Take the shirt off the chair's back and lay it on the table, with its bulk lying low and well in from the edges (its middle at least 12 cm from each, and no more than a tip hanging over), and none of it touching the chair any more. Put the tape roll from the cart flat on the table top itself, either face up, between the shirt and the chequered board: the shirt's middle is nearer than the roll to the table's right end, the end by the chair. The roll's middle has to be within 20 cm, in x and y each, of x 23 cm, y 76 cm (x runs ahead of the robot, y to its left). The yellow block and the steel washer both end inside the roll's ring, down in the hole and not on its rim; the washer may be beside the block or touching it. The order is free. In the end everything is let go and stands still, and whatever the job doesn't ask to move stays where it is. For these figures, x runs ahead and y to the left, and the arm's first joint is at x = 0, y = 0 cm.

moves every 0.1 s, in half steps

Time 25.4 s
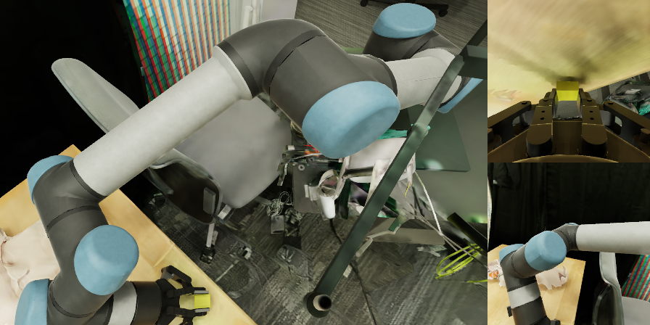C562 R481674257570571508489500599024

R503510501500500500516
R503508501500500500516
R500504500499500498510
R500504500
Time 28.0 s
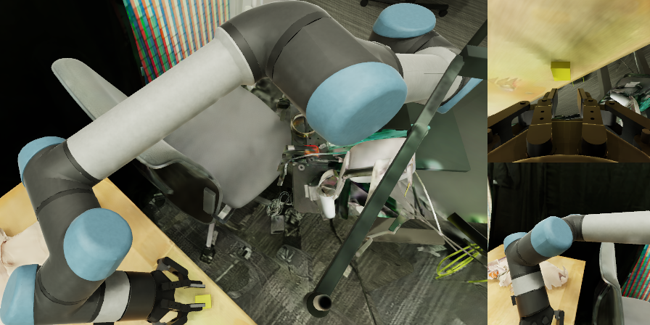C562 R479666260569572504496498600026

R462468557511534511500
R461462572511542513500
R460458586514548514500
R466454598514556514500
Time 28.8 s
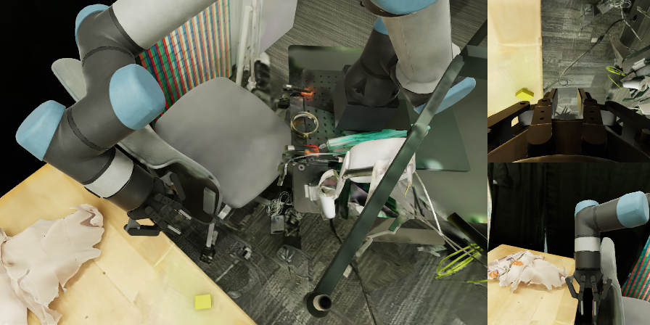C562 R471652293550584477559486579026

R523472613510566509500
R535478609510564509500
R542482600509560507500
R546488589507556506500
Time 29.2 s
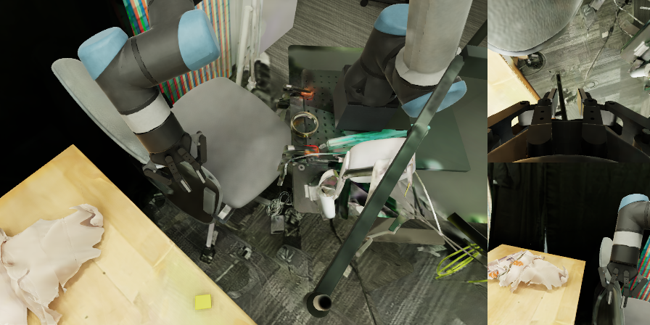C562 R477648313534588466586486549026

R549492578506552504500
R545498564503546503500
R541500551503536501500
R530502536501526502500
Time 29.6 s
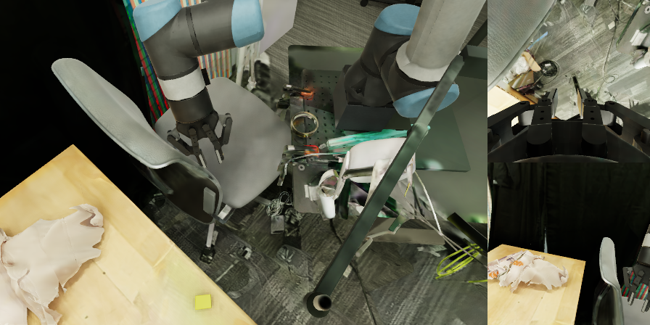C562 R485648324522589461596487524026

R519500523501516502500
R508500510500508500500
hold
hold
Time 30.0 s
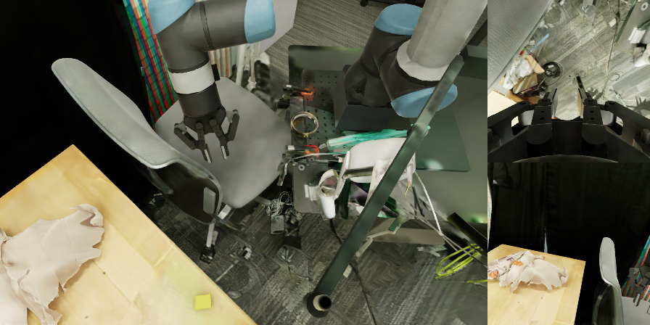C562 R487648326520590460597487519026

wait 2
R500508500
R504526505503502501500
R510554509507502502500
R519582516511504502500
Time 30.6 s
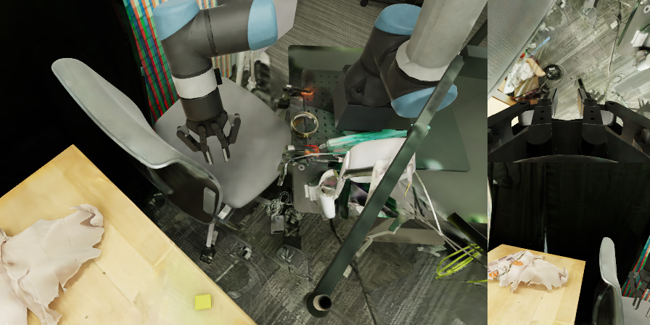C562 R488654327518591462598488518026

R529604521515506501500
R540618528518508502500
R552626532520508503500
R565628536521508505500
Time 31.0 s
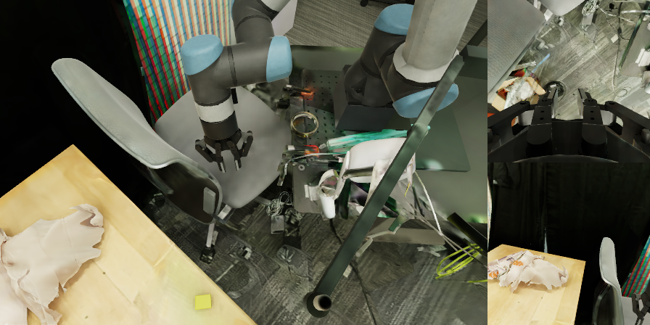C562 R495674332515595471599488512026

R575624540521508505500
R585614545522510507500
R590600547524510506500
R596584550524512506500
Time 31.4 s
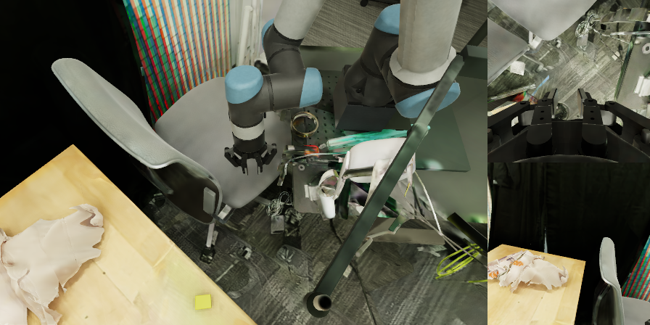C562 R510694340509598484600491504026

R593568548522510507500
R590550547518510508500
R583534544518510508500
R575522540515510507500
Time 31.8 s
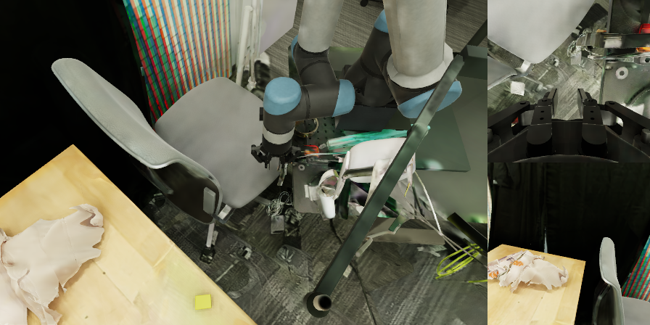C562 R525702349503600495600497496026

R562512534513508506500
R546506525508504504500
R527502515505502502500
R514502508
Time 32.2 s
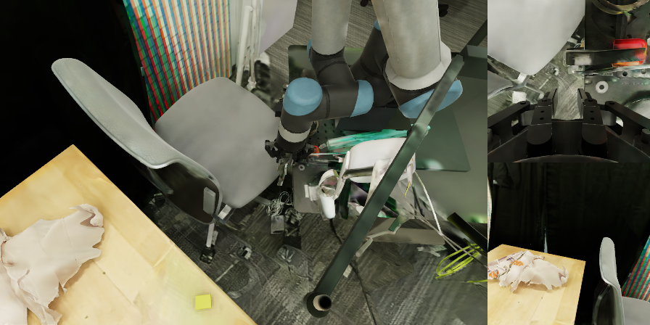C562 R532703353500600500600500493026

R505502502
R503502501
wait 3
R513506500
R521510499
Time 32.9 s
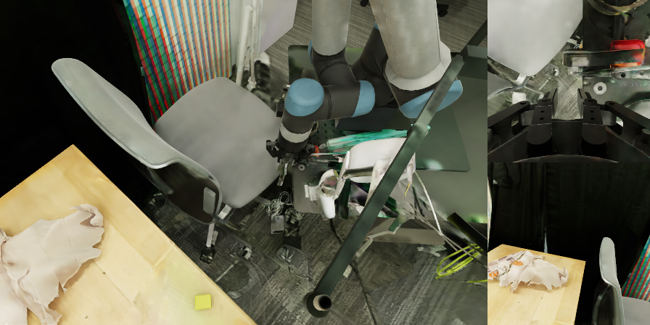C562 R534704353500600500600500493026

R519508499
R515506499
R516506498
R519508499
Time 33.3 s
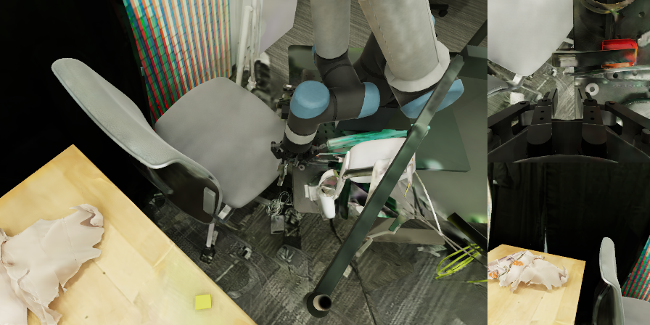C562 R537705353500600501600500493026

R517508500
R515506499
R516506498
R513504500
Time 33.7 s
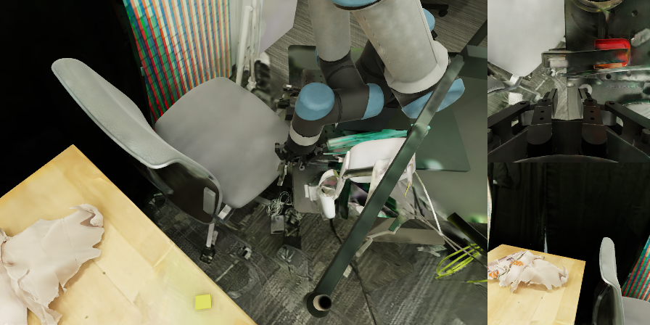C562 R539706352500600501600500493026

R513506500
R511504500
R513504500
R511504500
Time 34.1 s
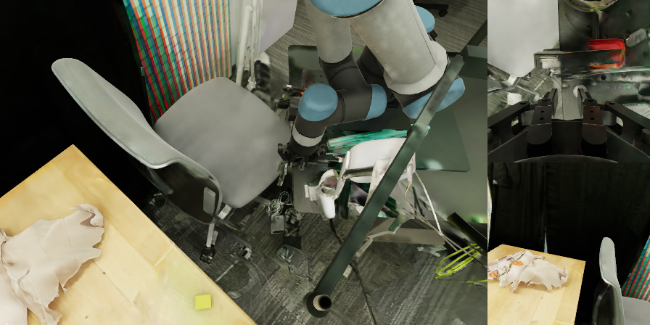C562 R541707352500600501600500493026

R510504498
R508504499
R506502500
R506502500
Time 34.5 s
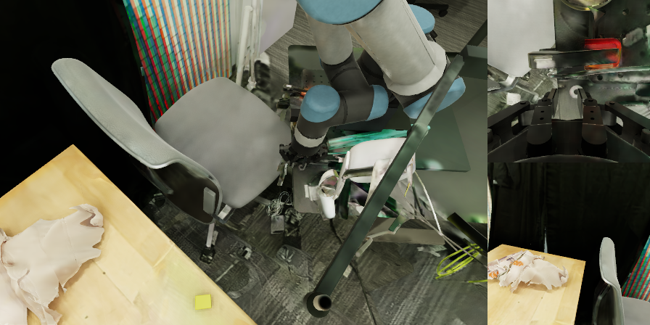C562 R543708352500600501600500493026

R508502499
R508502499
R506502500
R506502500
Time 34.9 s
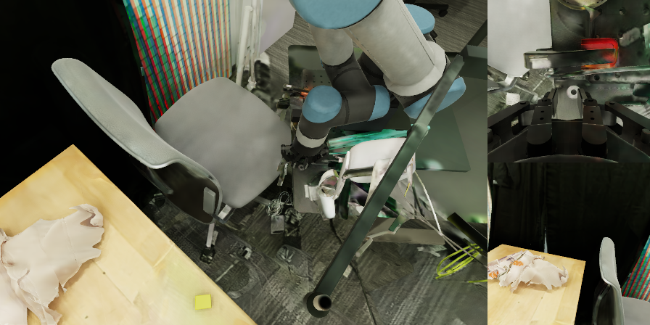C562 R544708352500600501600500493026

R506504500
R506504500
R506502500
R506500500
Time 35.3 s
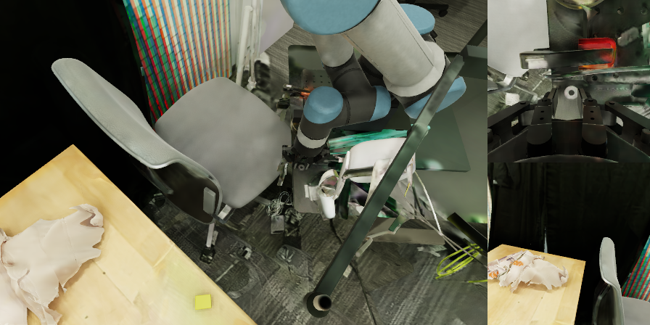C562 R544709352500600501600500493026

R506502500
R506502500
R506502500
R504500500
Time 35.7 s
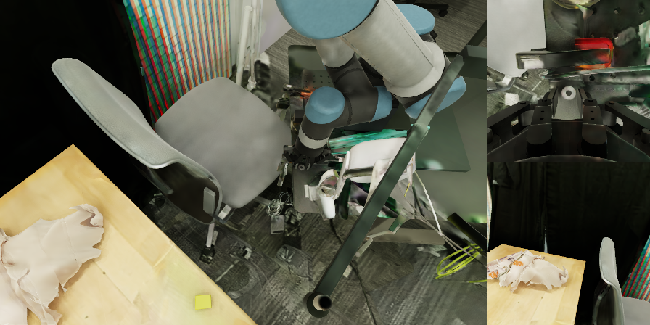C562 R545709352500600501600500493026

hold
hold
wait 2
R502506499
R502510499
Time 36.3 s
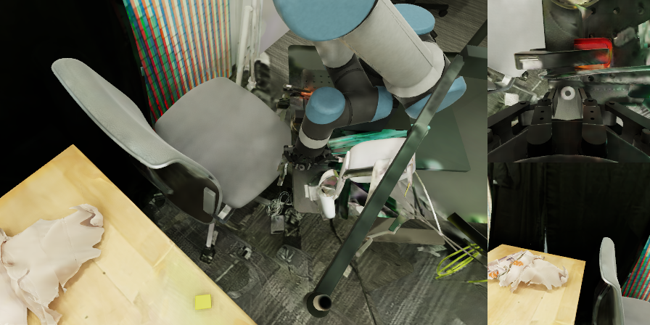C562 R546710352500600501600500493026

R500510500
R498508501
R497504499
R497504499
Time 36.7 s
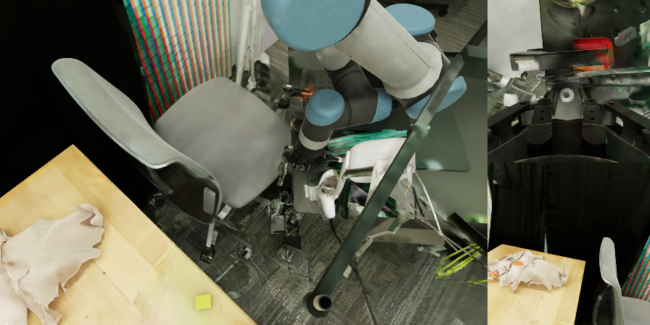C562 R546711352501600501600500493026

hold
R496502501
R498502501
hold
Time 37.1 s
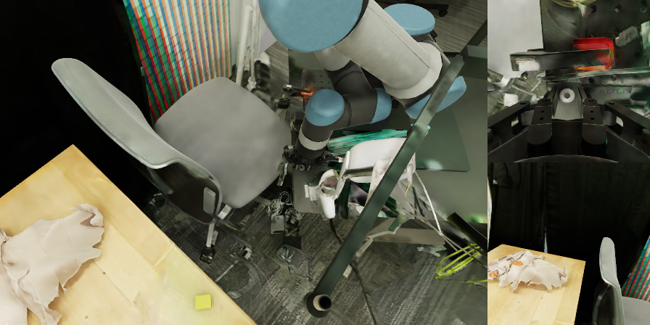C562 R546711352500600501600500493026

R497500499500500500491
R497500499500500500491
R497500499500500500492
R500500500
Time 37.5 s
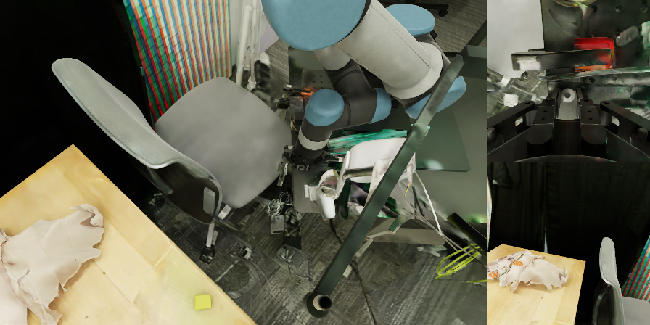C562 R546711352500600501600500493018

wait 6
R499494498
R497490497
R490484495
R485484495
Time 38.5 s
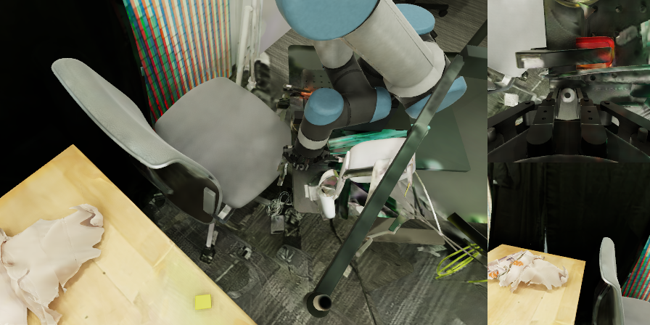C562 R545709352501600501600499493018

R480482493
R480482493
R479482491
R480482493
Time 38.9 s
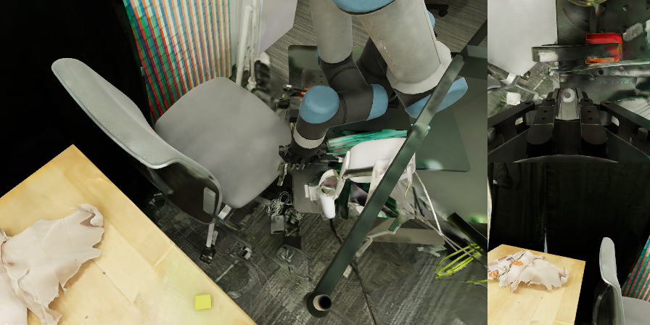C562 R541706351501600501600499493018

R487488494
R495494498
hold
hold
R493500494
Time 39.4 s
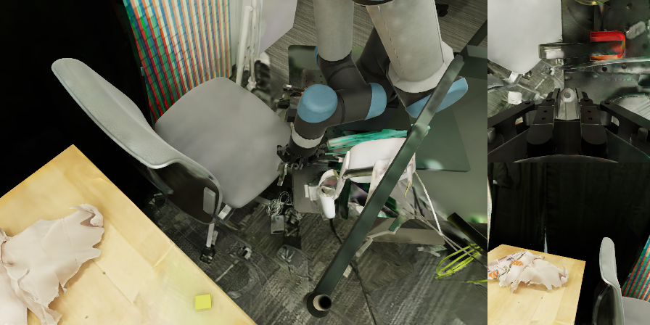C562 R540705350500600501600500493018

R471500479494494500500
R438496459488486502500
R405486440481478505500
R375470423477472507500
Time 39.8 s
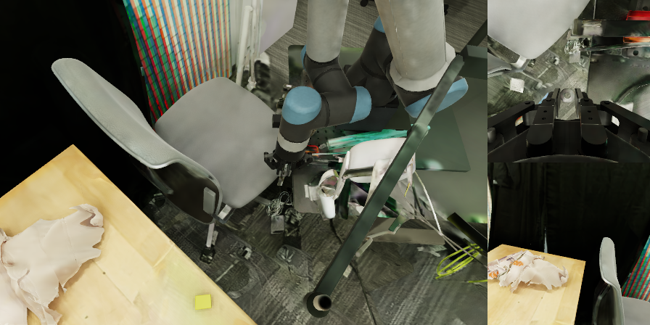C562 R528704342499600493600501503018

R355446411473466508500
R341420406470462511500
R338390405469462514500
R343366407468462516500
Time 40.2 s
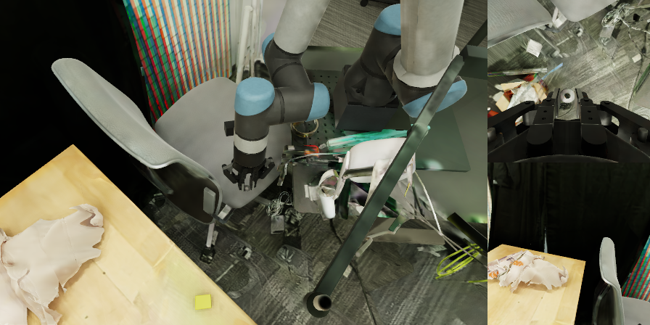C562 R500689325496596474596510525018

R355344411470462518500
R374334421473464519500
R394334435475468520500
R421348449478474517500
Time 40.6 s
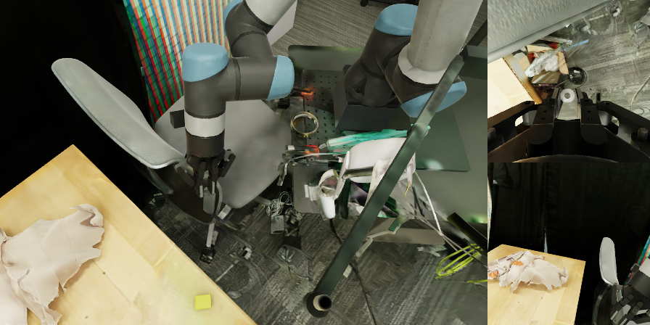C562 R478660311494590457587526542018

R444376464484480515500
R468420478490486508500
R486464490496494506500
R496490500
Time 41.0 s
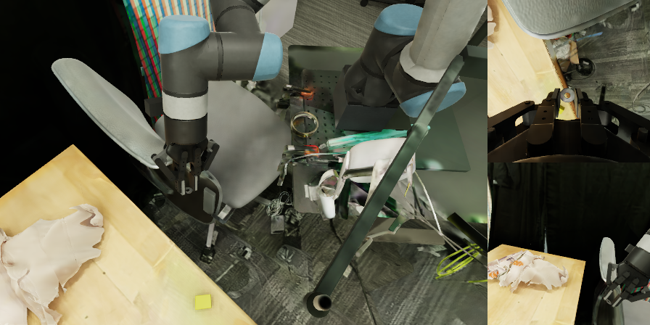C562 R473647307493587451582533547018

R498496501
hold
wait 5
R497500499502498499500
R491502493501494497500
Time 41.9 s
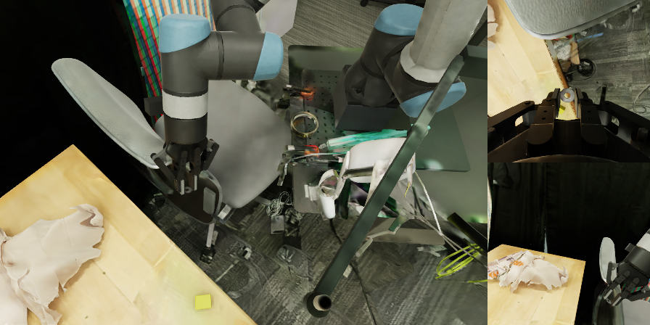C562 R472646307493587451582533547018

R478506482504490494500
R470512471506484493500
R462516461507480491500
R457520454507474491500
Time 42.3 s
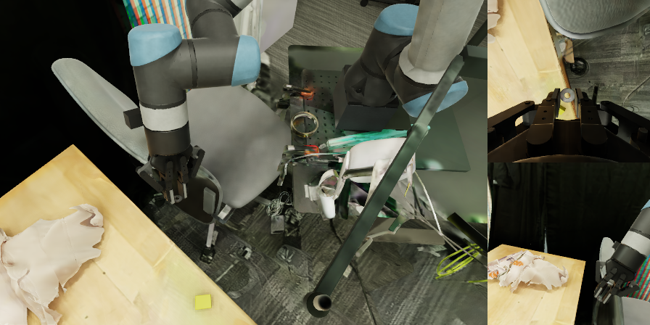C562 R467648302501589454578528556018

R454524445508470488500
R455528438510466486500
R457532431509462484500
R464534426509460484500
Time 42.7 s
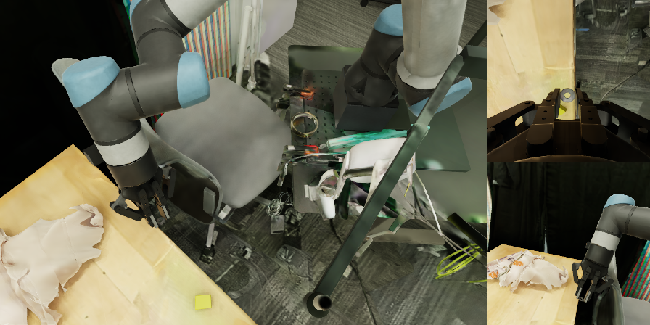C562 R459652291519590461566518573018

R471538423509456484500
R481540422510456481500
R490542423507454480500
R501542423507454478500
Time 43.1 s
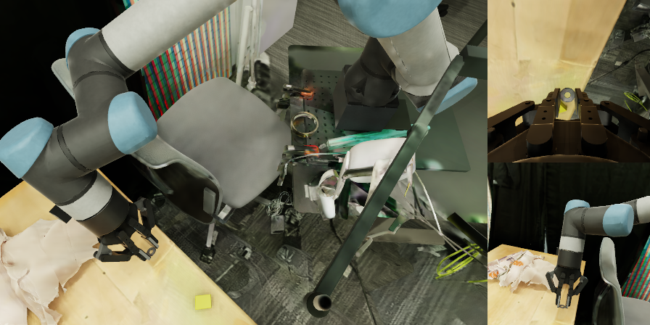C562 R455658277538589474544508589018

R513542427504454477500
R523542431504456477500
R532540439502458478500
R540538447502460478500
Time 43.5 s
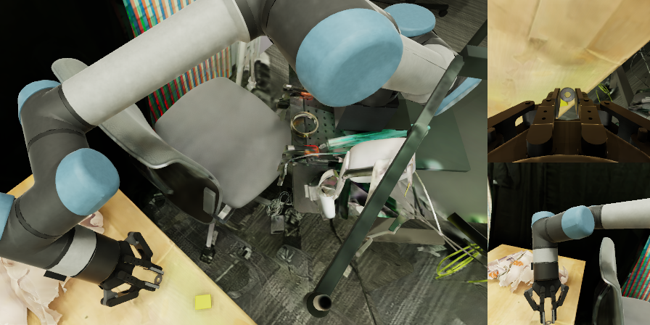C562 R459664265556582488519501598018

R544534453500464478500
R545532462501466480500
R546530468500470483500
R542526476501474485500
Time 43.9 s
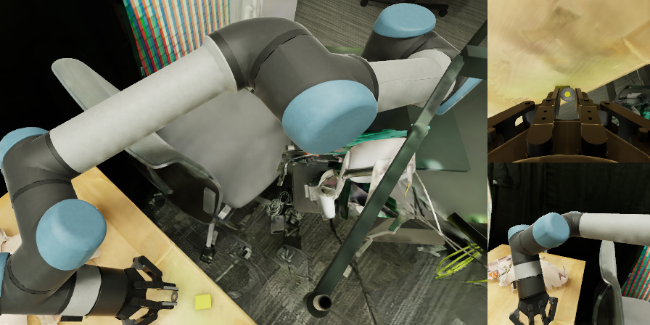C562 R467668258566575501498500600018

R538522481501480485500
R529518487500486489500
R518514491500492494500
R509510496
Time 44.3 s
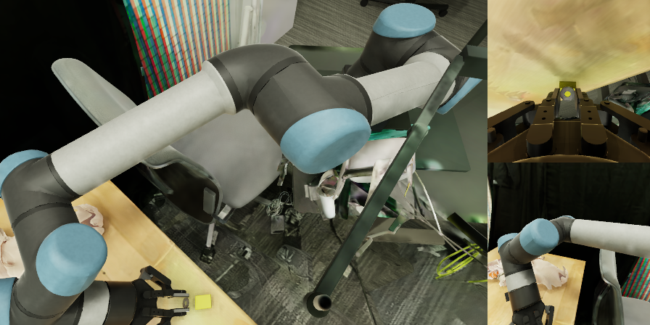C562 R472670256570571507490500600018

R504508499
R503508501
R503508501
R503508501
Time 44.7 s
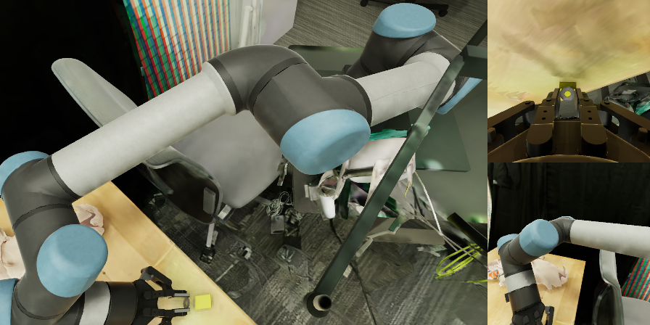C562 R472670256570571507490500600018

R502506499
hold
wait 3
R500508500
R500514500
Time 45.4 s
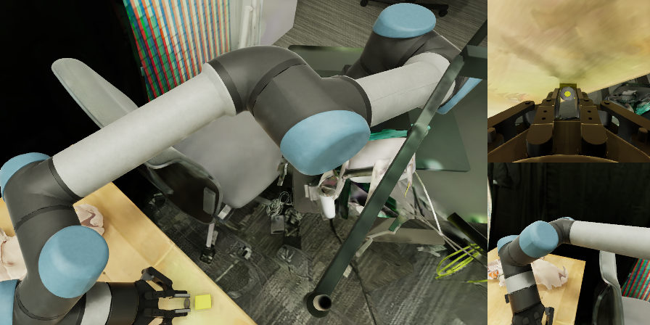C562 R472671255570571507490500599018

R500518500
R500516500
R500514500
R501510502
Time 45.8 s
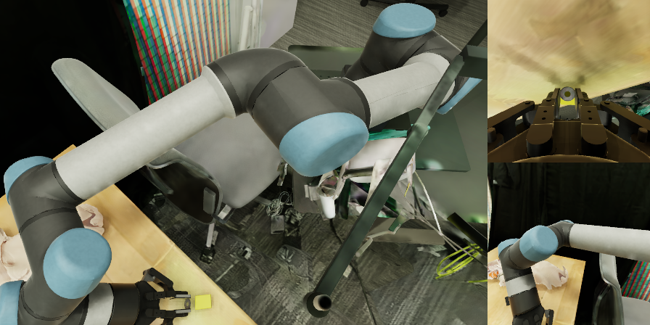C562 R472674255570571507490500599018

R501508502
R501506502
R500500500500500500511
R500500500500500500511
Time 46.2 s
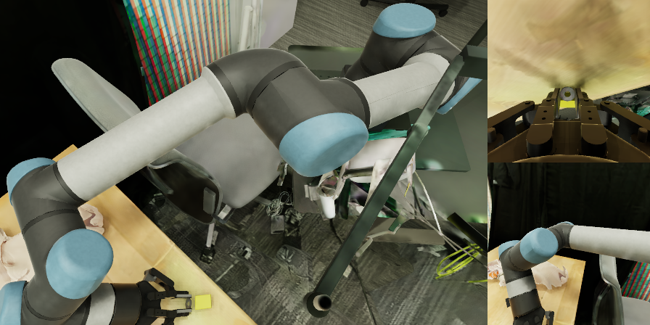C562 R472675256570571507490500599024

R498498501500500500510
hold
R500492500
R500486500
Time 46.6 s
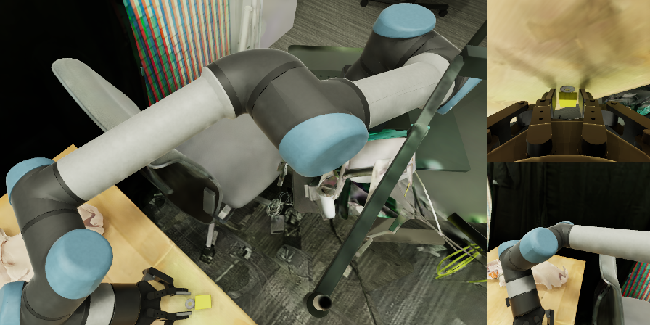C562 R472675256571571507490500599029

R500476500
R497468499
R497462499
R497458499
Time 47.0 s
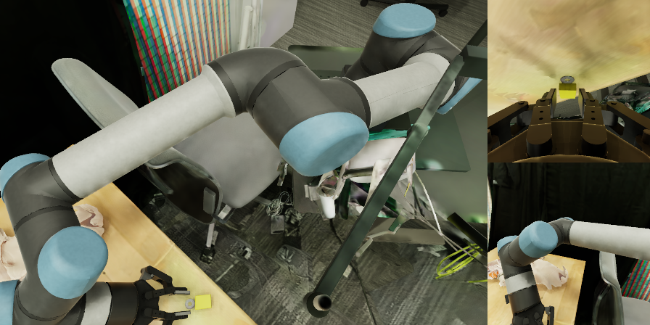C562 R473670256571570507490500599029

R497470499
R497482499
R497490499
R500492500
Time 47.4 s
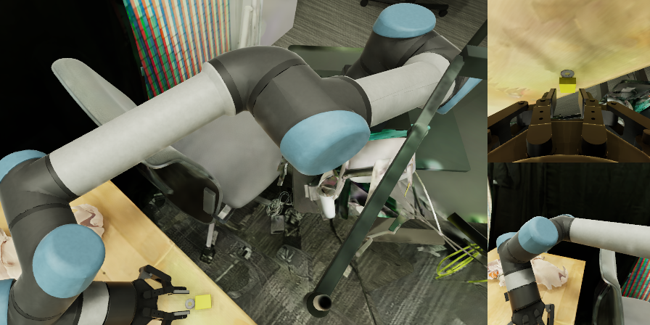C562 R472668256571570507490500599029

R497490499
R497492499
R497494499
hold
